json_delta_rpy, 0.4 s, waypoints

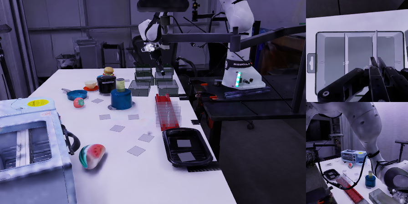R 360 -298 68, -37 2 -93, 8 100 -1, 7. Camera 500 1313 534, -4 -92 -38, -100 5 0

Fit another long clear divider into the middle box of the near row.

{"arm": {"position": {"x": 4.0, "y": -0.2, "z": -14.0}, "rotation": {"roll": 0.4, "pitch": 0.3, "yaw": -0.2}, "grip": 0.00}}
